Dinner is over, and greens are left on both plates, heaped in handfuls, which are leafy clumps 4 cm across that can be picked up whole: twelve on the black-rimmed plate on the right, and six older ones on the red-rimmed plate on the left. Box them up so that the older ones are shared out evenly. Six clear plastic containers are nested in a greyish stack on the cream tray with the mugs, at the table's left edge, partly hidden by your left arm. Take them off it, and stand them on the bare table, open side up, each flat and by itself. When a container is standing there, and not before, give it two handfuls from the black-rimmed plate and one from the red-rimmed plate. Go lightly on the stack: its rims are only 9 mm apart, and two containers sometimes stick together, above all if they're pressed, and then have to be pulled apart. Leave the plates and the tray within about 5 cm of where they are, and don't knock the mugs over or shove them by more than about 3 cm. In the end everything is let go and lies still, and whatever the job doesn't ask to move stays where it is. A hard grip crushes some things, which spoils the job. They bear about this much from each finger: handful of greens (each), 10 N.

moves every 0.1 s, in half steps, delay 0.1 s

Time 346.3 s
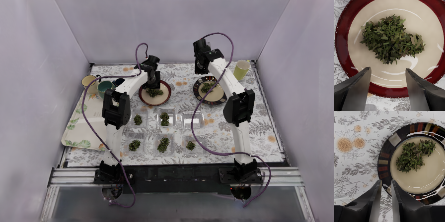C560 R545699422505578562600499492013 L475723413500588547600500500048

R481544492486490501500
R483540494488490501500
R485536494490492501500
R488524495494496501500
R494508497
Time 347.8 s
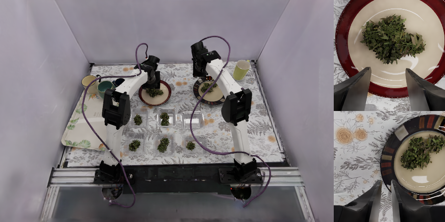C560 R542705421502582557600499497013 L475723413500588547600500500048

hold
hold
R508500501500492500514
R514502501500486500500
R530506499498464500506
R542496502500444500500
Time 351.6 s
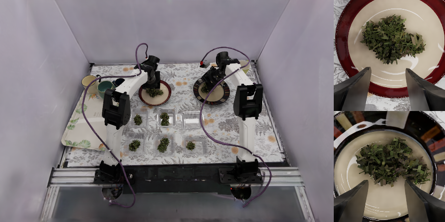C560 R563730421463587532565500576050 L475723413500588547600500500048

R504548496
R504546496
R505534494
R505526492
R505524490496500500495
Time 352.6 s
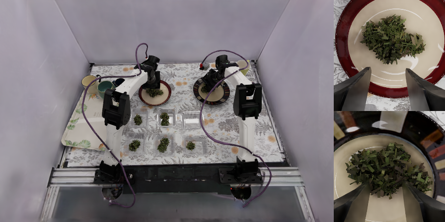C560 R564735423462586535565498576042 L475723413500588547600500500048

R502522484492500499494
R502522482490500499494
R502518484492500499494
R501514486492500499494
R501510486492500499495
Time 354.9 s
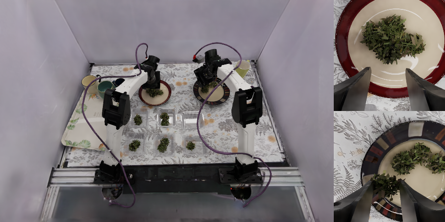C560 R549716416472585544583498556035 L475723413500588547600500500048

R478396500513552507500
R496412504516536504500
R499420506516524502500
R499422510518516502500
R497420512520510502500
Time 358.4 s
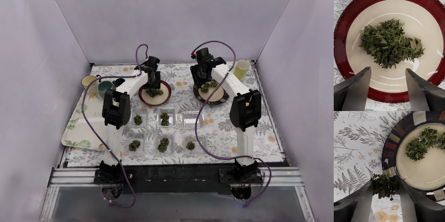C560 R541710407484586548595499533035 L476725414500587549600500500048

R398468361510468503500 L496574496
R398470365512468505500 L498560498
R405484367508472503500 L498550498
R410498366504474500500 L498536496
R410504362502476500500 L497528494
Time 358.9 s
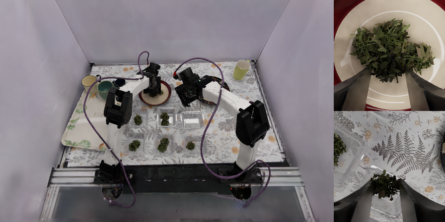C560 R521710378473587541583499556035 L476736414500588548600500500048

R412504362500476500500 L497522492498500500495
R412502360500478500500 L495522489498500500495
R414500362500478500500 L495522487496500502494
R416504360500480500500 L495516489496500502494
R427516376500482500500 L497510492498500502495
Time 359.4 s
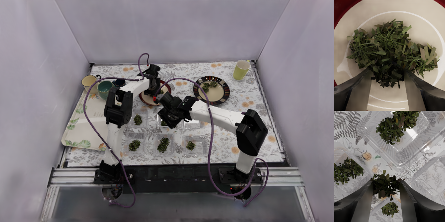C560 R501715348467589532568499573035 L476738415500587549600499500042

R439528393500486500500 L497510492498500502494
R464558438 L495510491496500502494
R483586472 L497510492496500502495
R496586498502508496500 L497508490496500502494
R499570508502508498500 L497508490496500502495
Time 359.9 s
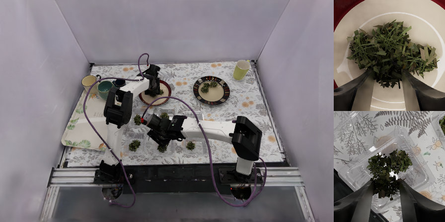C560 R492723329464589526558500581035 L476738415500587550600499500035

R493532511504506502500 L497508490496500502495
R491510513506506505500 L497508490496500502507
R493502509504506502514 L497506492
R499504508504506500512 L497506492
R503506506502506498509 L497506490
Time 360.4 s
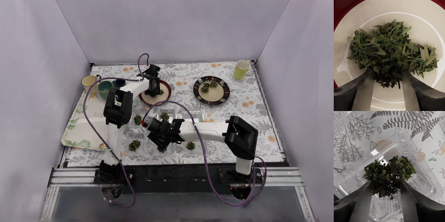C560 R491728330463589527559500580042 L476738415501587550600499500035

R505506507 L497506490
R506490505 L499492494498500500500
R506474503 L498476496500500500500
R508428505 L500446498508500497500
R509382509 L500414500515500494500
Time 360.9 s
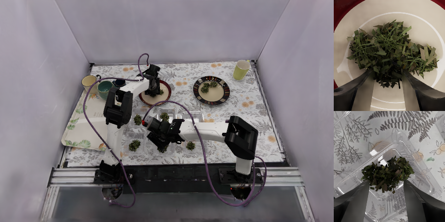C560 R491728330464589528561499579047 L476738415501587550600499500035

R535380550502508502500 L506374503523500490500
R573402588502516502500 L513334513534500487500
R614442621500524498500 L539326516531514489500
R623466630498522498500 L560342506523528494500
R614480621498518498500 L577382496510540501500
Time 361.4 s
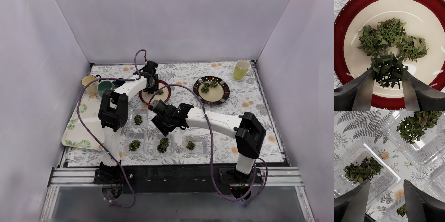C560 R499714346467588535571499570047 L475725414503583555600497499035

R609486612498512500500 L588414489501548506500
R603486609498512502500 L578440484497542506500
R601486613498510502500 L560466484495534506500
R594486619500510504500 L534480487495522506500
R587486626500510504500 L521476496500514502500
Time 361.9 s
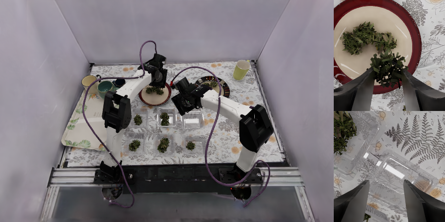C560 R522714372476588541583498555047 L487715412512584553598499479035

R585488628500510504500 L515464506506508499500
R587488628500512504500 L519458510510508497500
R587488626500512504500 L521458512511506495500
R590488622500512504500 L521458512511506495500
R584492615498512504504 L519460512511504495500
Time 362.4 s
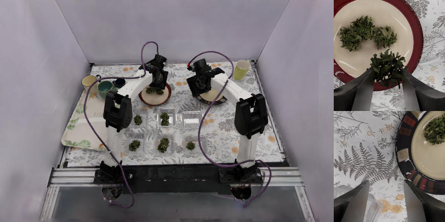C560 R542714400482587546591497541047 L487716411512586550597501476035

R579498605498512504500 L513470509506504497500
R558518579496506504500 L506484503
R539534554496500504500 L504492498
R515538526494494503500
R499528514497492506500 L500502496
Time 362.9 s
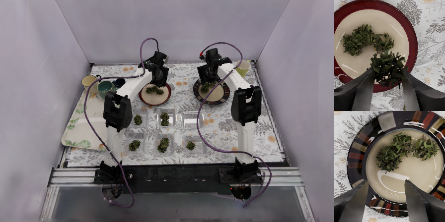C560 R556719419488587547596497529050 L488711413514583553597500474035

R493506511501492506500
R493488513505492507500
R495486512505492507500
R495486508504492504500
R495486508504492504500
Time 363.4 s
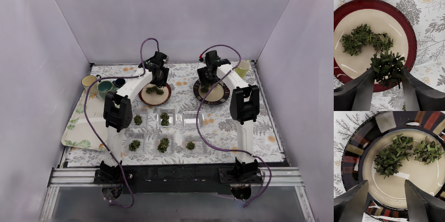C560 R556723419488588545595498530050 L489711412514584553597500474035

R495488506504494504500
R497488506504494504500
R497488506504496504500
R499488506
R500490504
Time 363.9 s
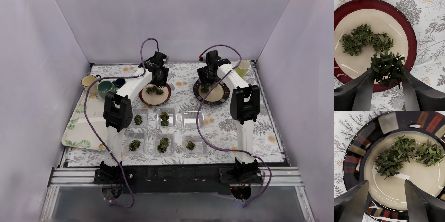C560 R556723420485588545594500533050 L489711412514584553597500474035

R498490504
R498490504
R498490504
R500492502
R500496500
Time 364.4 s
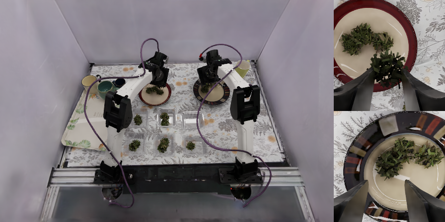C560 R556722420484587546594500533050 L489712412514584553597500474035

hold
hold
R502512498498508500500 L491500487
R504526500498516500500 L481500474
R506546503498528500500 L456502439498502500500
R508568501498538498500 L440488419500504498500
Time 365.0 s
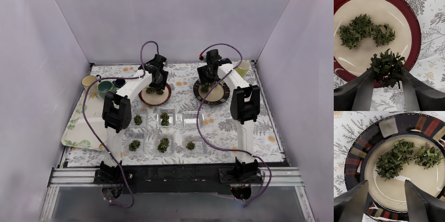C560 R556722421484587547595500531050 L486716407512586549597501474035

R508578497494534497500 L422482401502506496500
R507578495494526497500 L410478400504506496500
R504572498496516498500 L404488401504506496500
R503576494496510496500 L406500400500508498500
R503576492494508495500 L423522413498508500500
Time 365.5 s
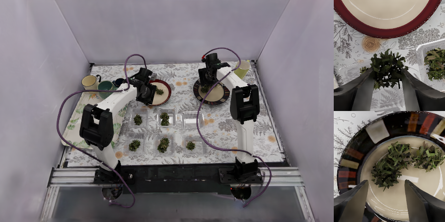C560 R557728422489586550598501519050 L470715383513589544596500471035

R503574490492506495500 L435538429498508500500
R501560490492506495500 L464562464500508498500
R501550488492506495500 L481582488502506498500
R501544486492506495495 L497570512504504496500
R502544484492506495495 L503552524508502497500
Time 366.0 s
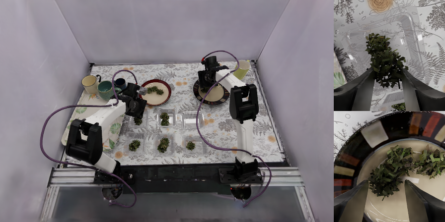C560 R557733423490586551598501518050 L459723368513591540595500469035

R502546482490506495494 L505528531508502497500
R502546482490504495494 L503518526506500497500
R502540484492504495494 L502514520502500498514
R499526488494502495494 L499514514500500498512
R501520488494502495494 L499516510498500500509
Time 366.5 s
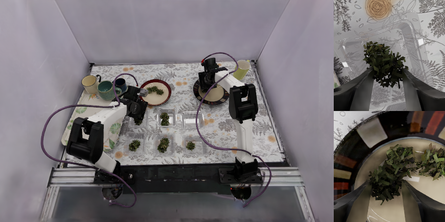C560 R557736422491586550599501516040 L459728369515589543595500467042

R503510494496500498494 L497516508
R504508496496500498494 L497498506
R506508497496500498494 L497476506
R506506497496500498495 L501426508
R506506497496500498495 L505382513
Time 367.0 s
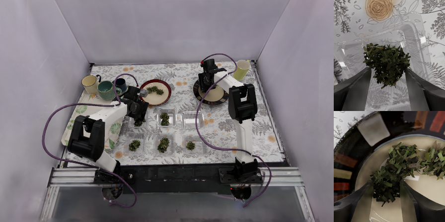C560 R556737422492587549599500516035 L459730370515590541595500467047

R506504497496500498507 L530380555506490499500
R504504496 L549404584506480499500
R504502496 L567452606502472500500
R504502496 L577496613496466502500
R504488498500500498500 L576508617498460502500
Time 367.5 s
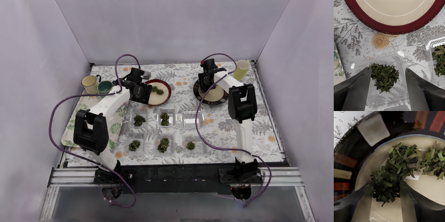C560 R556737422492587549599500516035 L467713387515587547596499472047

R504474500504500500500 L573498624504456502500
R502444504510500501500 L568488622508456501504
R501414506518500502500 L562490613508456501500
R497374508526500505500 L544514579504464502500
R495334510533500508500 L529534553502472504500
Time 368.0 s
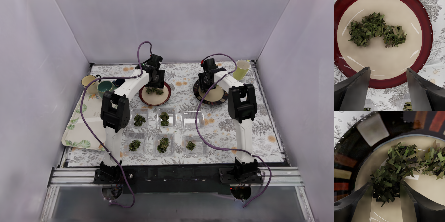C560 R557737421493587549599500515035 L483716413507585552600498490050

R472304503531498509500 L512540519497482506500
R448294495527498509500 L505528509500486504500
R428320480515498506500 L503502506504490502500
R415348469506498505500 L505486507506490501500
R434384463 L505484507506492503500
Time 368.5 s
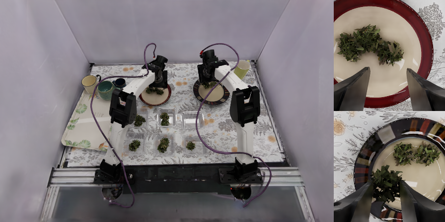C560 R551716421493582556599498516035 L485725417502587549600499497051

R459414466498502504500 L505484507506492503500
R487452474496504504500 L505484507508492503500
R498466484 L505484507506492503500
R499468494 L506486505506494501500
R496464500505502507500 L504488504
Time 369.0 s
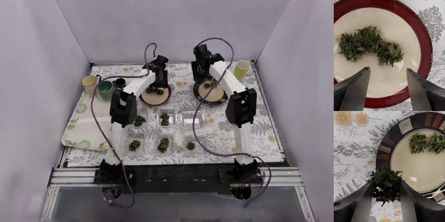C560 R544708416494585553599497516035 L486724417501586551600500499051

R493458505509500507500 L498496500
R493458507509500507500 L496498500
R493464505509500507500
R496470504508498505500
R496476500506498505500
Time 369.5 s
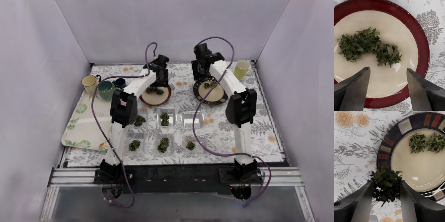C560 R544706417493584553599498515035 L486723418500586552600500501051

R496478500506498505500
R496478500506498503500
R498482500
R498494502
R498506502
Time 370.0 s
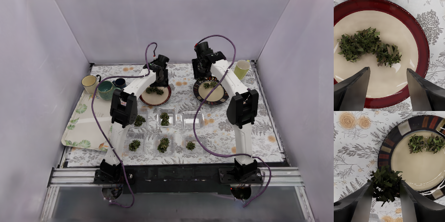C560 R544702417492583556599499515035 L486723418500586552600500501051

R498512502
R500512502
R500512500
R500514500
R500514498
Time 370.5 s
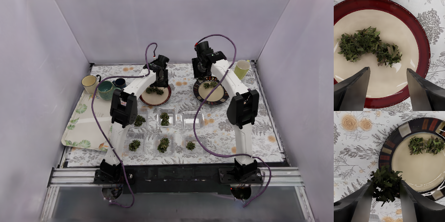C560 R543701417492582557599499515035 L486723418499586551600500501051

R500512498 L502496500
R500510500 L502494500
R500506500 L502494500
R500506500 L502494502
R500506500 L502494502
R498508484498496500500 L500508502
R495510467496494500500 L500520502
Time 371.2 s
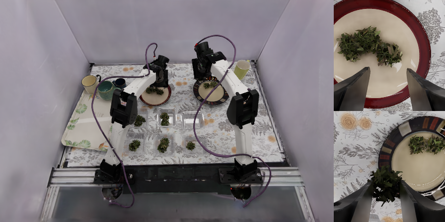C560 R543702417492582556599499515035 L486724417499586551600500501051

R490514423496484500500 L500540502
R485494390500478500500 L502550504
R473474358506470503500 L503548506
R459462355512464505500 L505542509
R459474355511462507500 L507540511
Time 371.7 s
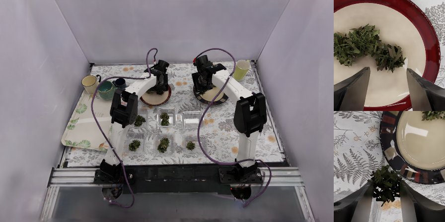C560 R545712399492588546597497523035 L485731416499586550600501501051

R463494353506464505500 L505542509
R467508352502464502500 L503542506
R468512348500464502500 L504544504
R470512346498464502500 L504536502
R472512344498466502500 L504530502
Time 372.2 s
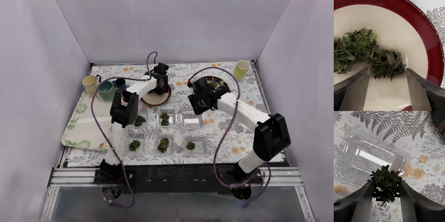C560 R538712364479588543588498548035 L486735417500585553600499501051

R474514346496468500500 L500532498496500502495
R476520345494470499500 L500532496494500503495
R485540372494480497500 L498532496494500503494
R497560399494488497500 L498532496494500503494
R506580446496500496500 L496532496494500503495
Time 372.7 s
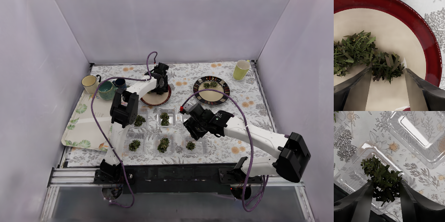C560 R532714337467588535573500568035 L486735418501584554600499501046

R504588482500506498500 L498528498494500503494
R497566506504510500500 L498518498496500502494
R493550513506508503500 L498514500498500502495
R488524515506508503500 L498514498498500502494
R491512511506506503500 L496512498498500502494
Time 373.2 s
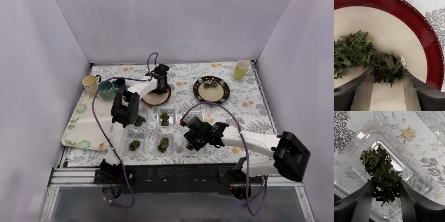C560 R534730329469590531571500570035 L487737418500585553600499500037

R495506510504506500514 L496510498498500502495
R500506504502506498512 L496508498498500502495
R504508502500506496509 L496508498498500502507
R506510501500506496500 L496506498
R506492501500504496500 L496504496
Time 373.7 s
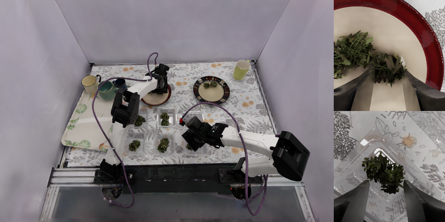C560 R532730330467588533572501570047 L487737418501585553600499500036

R506472501 L496504496
R504424502 L496490498500500500500
R504378504 L498474500502500500500
R517370552504518502500 L500442502508500497500
R543394589506536501500 L500410504515500494500
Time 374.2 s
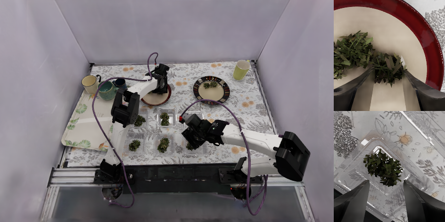C560 R531721331468588535573500569047 L487737418501585553600499500036

R578450621503550494500 L504368504523500490500
R588486636501556492500 L506326503532500485500
R579496645505554492500 L511318489527516489500
R570490654508554497500 L515330475517530496500
R561478665516554502500 L516372463504542502500
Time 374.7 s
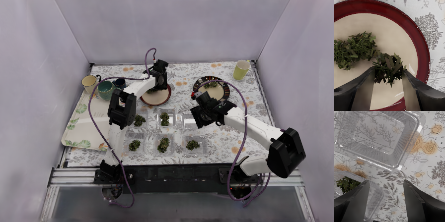C560 R542715352481588543590498543047 L487728418503582558600497500036

R558472673520558504500 L517414454493546507500
R562472675522560504500 L515436455493540507500
R562474675522562502500 L514438461495532506500
R566476674522562502500 L513438475502522500500
R570476674520564502500 L511434487506514497500
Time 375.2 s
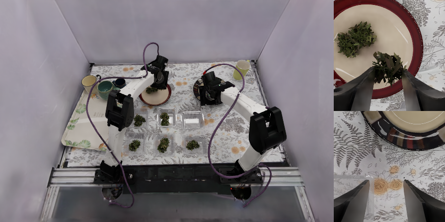C560 R555715385502585553600495505047 L488719413510585551598501479036

R574476671520566502500 L509438495509510495500
R579476667518568502500 L506438497509506493500
R579484645514566499504 L508436501511506493500
R577494629510566499500 L508438501511504493500
R565516591504550498500 L508440503511504493500
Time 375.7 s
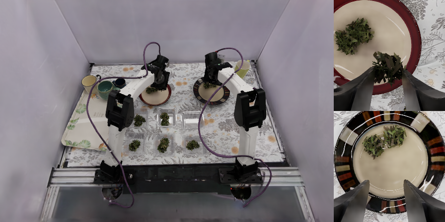C560 R565715419521578558594499467048 L489718411511586549597502475036

R556534562500538498500 L504446502511502493500
R544538523496522498500 L504458500509502495500
R533528510496514498500 L502478500
R526504505500510498500
R524492505502508496500 L502514502
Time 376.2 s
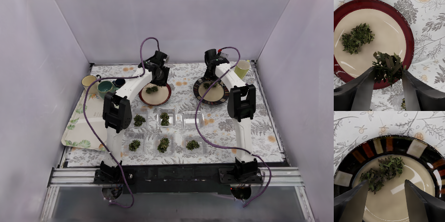C560 R570723430531578554587499452050 L489709412515583554596500474036

R524490505502506496500 L500516502
R522490504502506496500 L500516502
R522492504502506498500 L502516502
R522492504 L500516502
R520492504 L500516502
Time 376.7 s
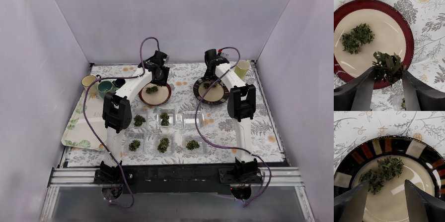C560 R570723430532578554587499450050 L489709411515583554596500474036

R516492504 L500514502
R508492503 L502514502
R500492502 L502514502
R496494502 L500510502
R496494502
